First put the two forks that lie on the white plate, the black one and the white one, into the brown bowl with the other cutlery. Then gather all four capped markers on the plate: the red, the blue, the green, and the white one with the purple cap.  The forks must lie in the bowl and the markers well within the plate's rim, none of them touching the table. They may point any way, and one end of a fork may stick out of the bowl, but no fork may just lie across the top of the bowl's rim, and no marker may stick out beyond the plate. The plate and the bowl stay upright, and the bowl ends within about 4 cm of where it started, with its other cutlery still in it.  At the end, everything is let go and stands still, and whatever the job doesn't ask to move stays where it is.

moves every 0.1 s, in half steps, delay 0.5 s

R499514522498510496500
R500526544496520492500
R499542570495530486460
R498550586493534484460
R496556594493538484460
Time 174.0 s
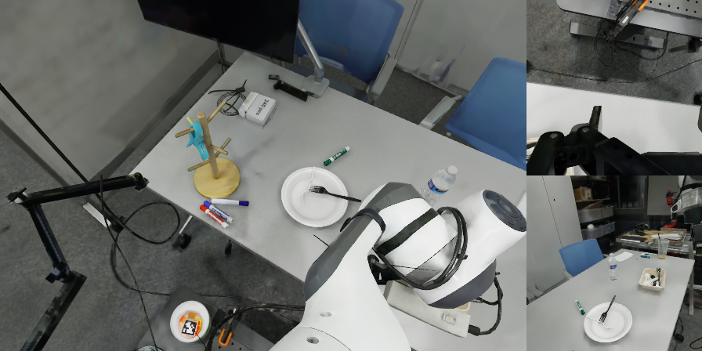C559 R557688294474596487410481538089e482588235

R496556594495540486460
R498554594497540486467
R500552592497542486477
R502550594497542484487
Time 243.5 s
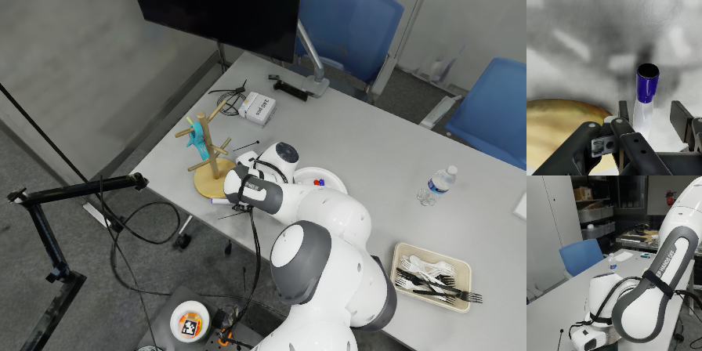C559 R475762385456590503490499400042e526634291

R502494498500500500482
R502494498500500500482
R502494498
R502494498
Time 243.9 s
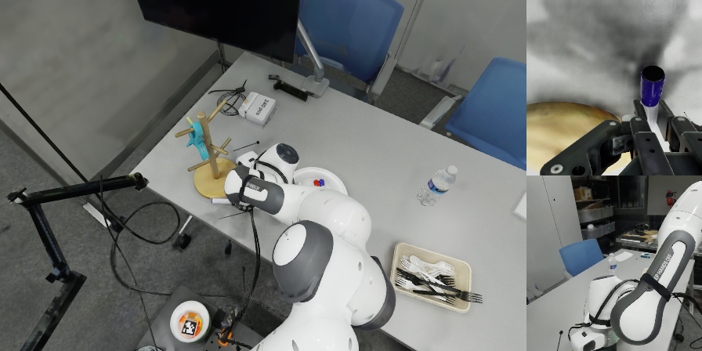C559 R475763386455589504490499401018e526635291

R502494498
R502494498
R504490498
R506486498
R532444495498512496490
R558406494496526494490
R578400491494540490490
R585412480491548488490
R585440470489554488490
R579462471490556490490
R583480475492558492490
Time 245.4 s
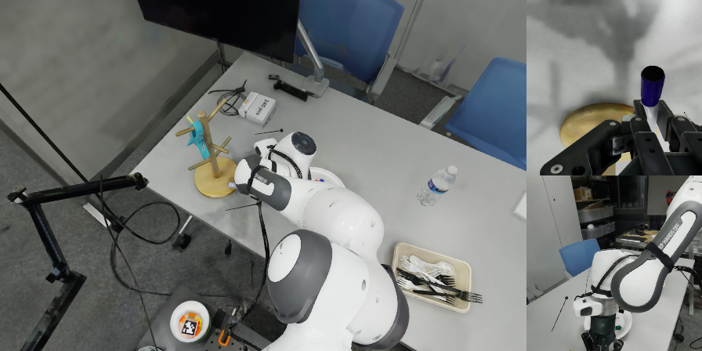C559 R492746389464592514462499408018e524622283

R589502486500560498490
R587504488502560500490
R585506487502560500490
R583512487504560502490
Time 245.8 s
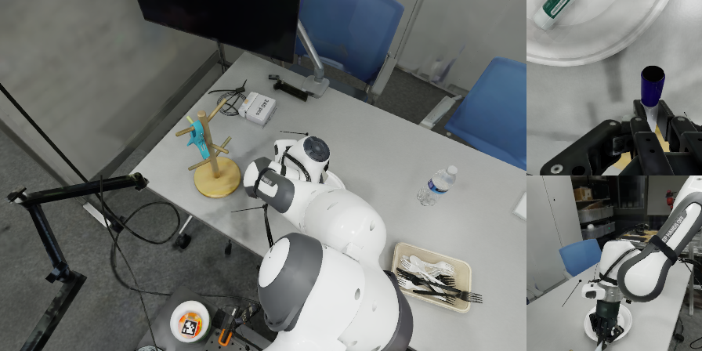C559 R507745390472593523437500422018e522617280

R583518487504558504490
R579530485506558506490
R571538485506556506490
R545538486504542506490
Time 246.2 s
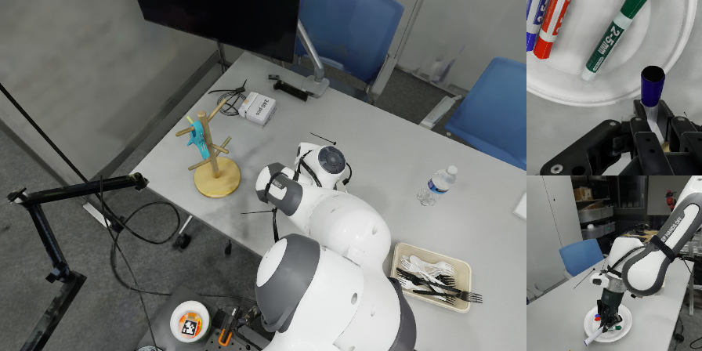C559 R522745390481593532417502444018e522616278

R521550487504532506490
R502558488504524508490
R497564488504520508490
R495562486502516506490
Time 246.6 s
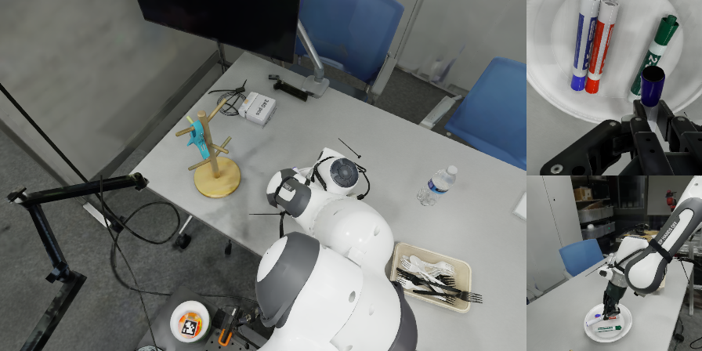C559 R537746390490591540405503469018e522616279

R497558488502514506490
R494546490500512504490
R490540492500508504490
R490538492498506504490
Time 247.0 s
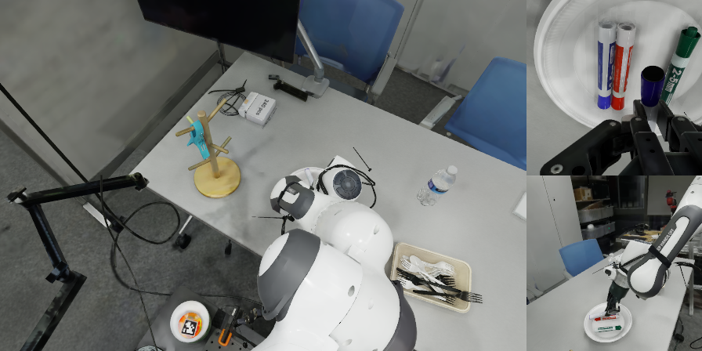C559 R541750389494590544402502482018e523618280

R488538490498506504490
R490540490498506504490
R490540492500504504490
R490536492
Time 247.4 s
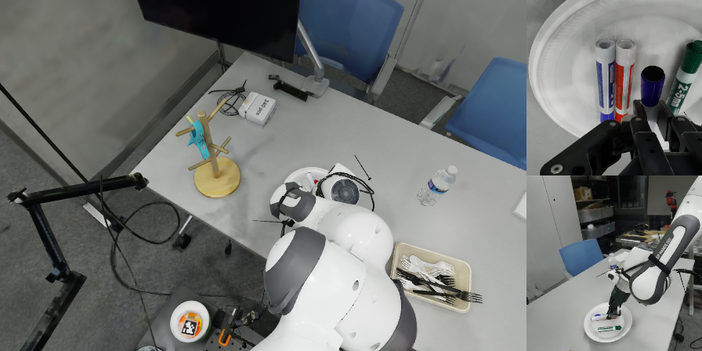C559 R542755388495589545401502486018e524621282

R490532494
R492528494
R492524494
R492524494
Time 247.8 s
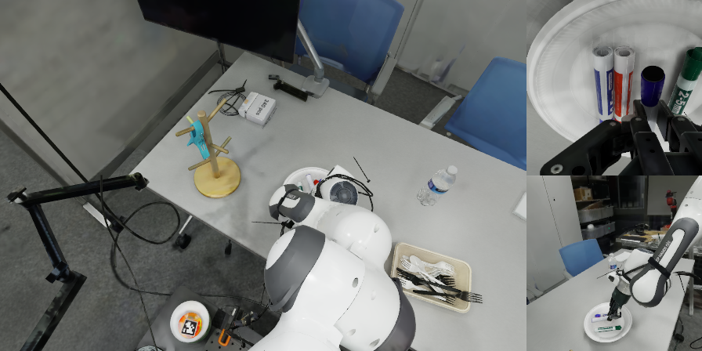C559 R541757387495589545401502486018e524622283

R492524494
R494522494
R496516496
R498508498
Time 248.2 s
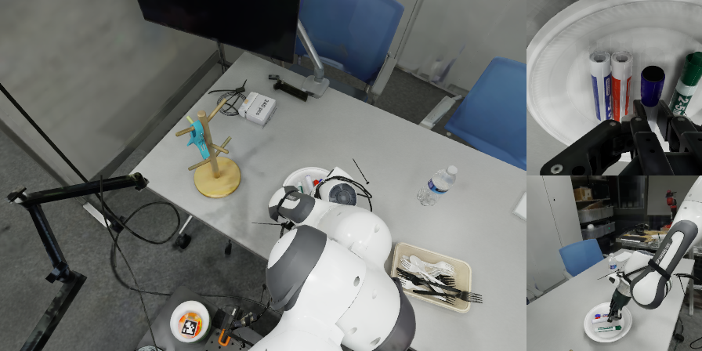C559 R541758387495589545401501487018e525623283

hold
R502496502
R502494502
R500494502
R500496500
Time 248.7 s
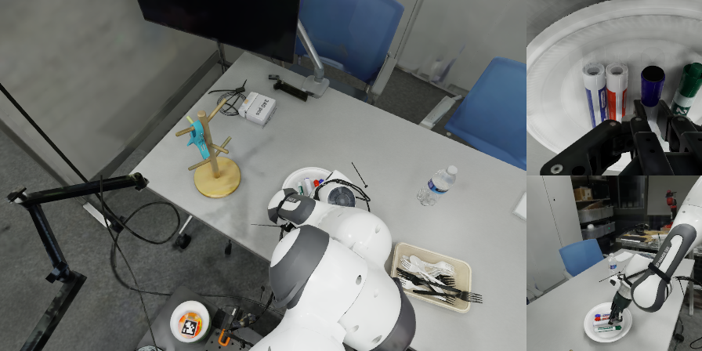C559 R540761386494589545401500488018e526624284

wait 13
R498500498498500500514
R498498498498500500510
R498496498498500500510
R500494496
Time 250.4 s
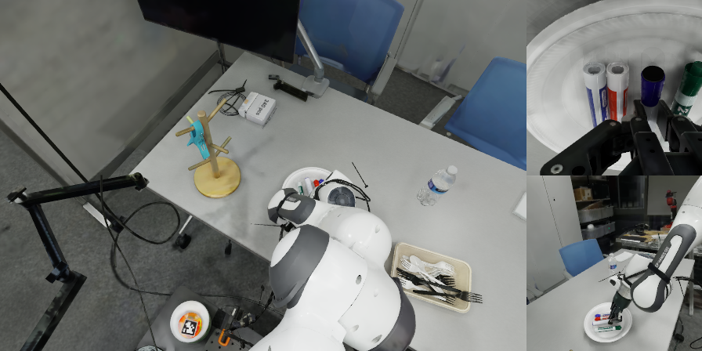C559 R540761387495589545401500488018e526625284

R502496494
R502496492
R501450484
R501404476
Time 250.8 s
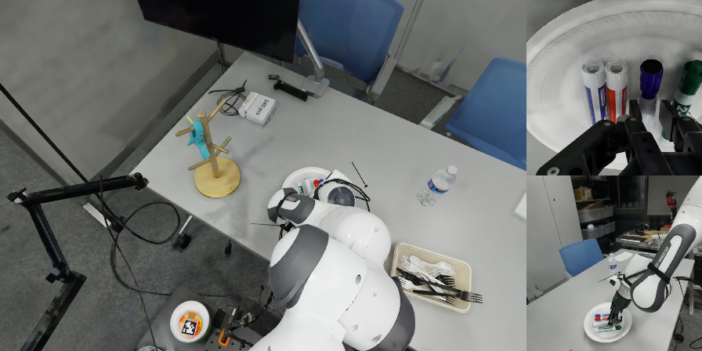C559 R540760387495589545401500488026e526624284

R501372470498500502540
R502358462498500502540
R500380458496500500540
R498408460496500500540
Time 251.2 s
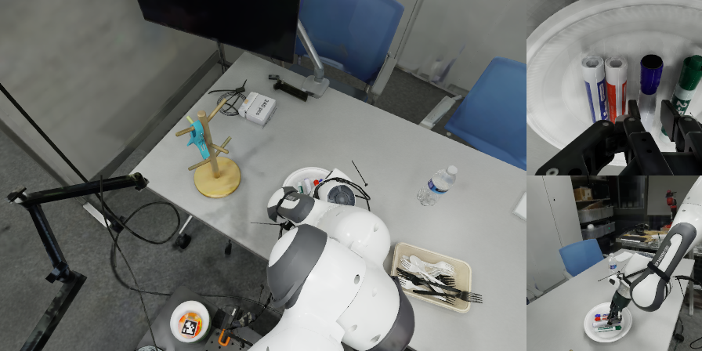C559 R540759387495589545401501488027e524622282

R495450468496502500539
R495478478498502502529
R497496484498502502520
R498502490500502502510
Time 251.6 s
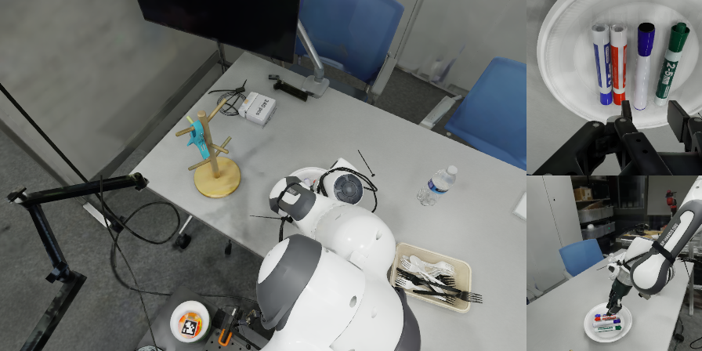C559 R541740386495589546401500488050e520613275

R500502494
R502500496
R502498498
hold
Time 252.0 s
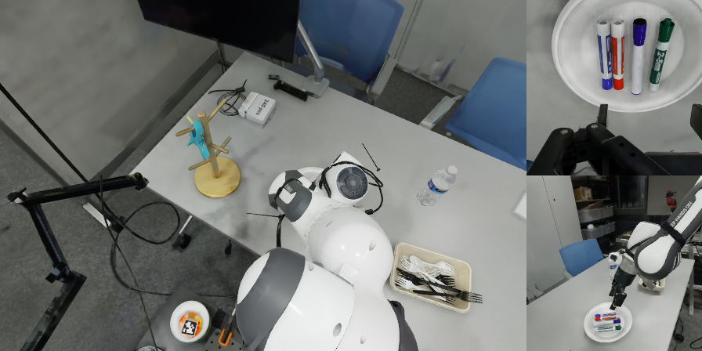C559 R541733383495590544401501488087e516606270

hold
hold
hold
hold
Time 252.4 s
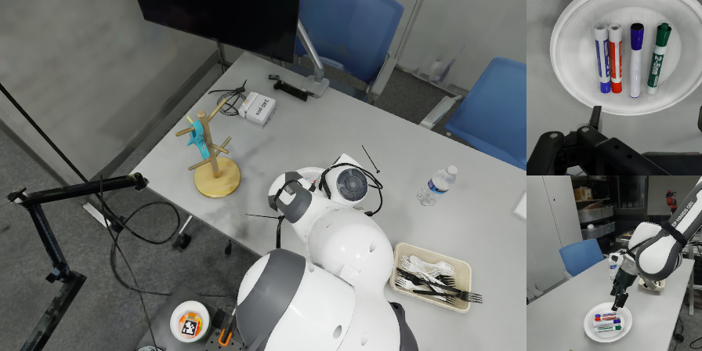C559 R541734382495590544401500488089e516606270

hold
hold
hold
hold
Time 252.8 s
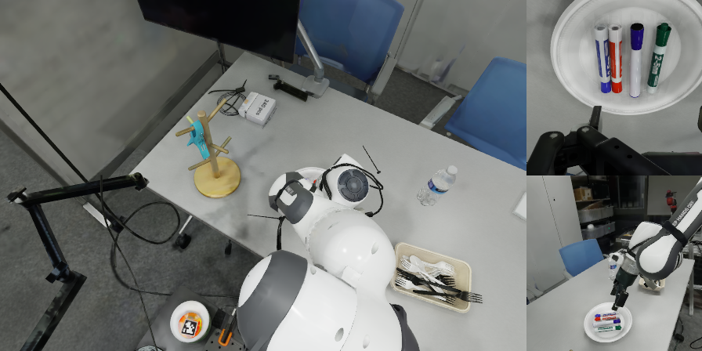C559 R541733382495590544401500488089e517606269

hold
hold
hold
hold
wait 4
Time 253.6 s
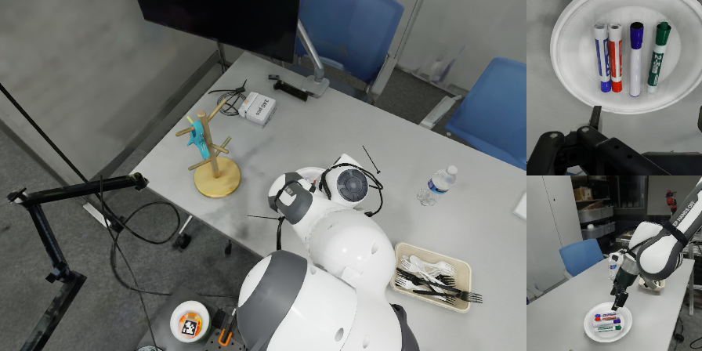C559 R541733382495589544401500488089e517606269

done
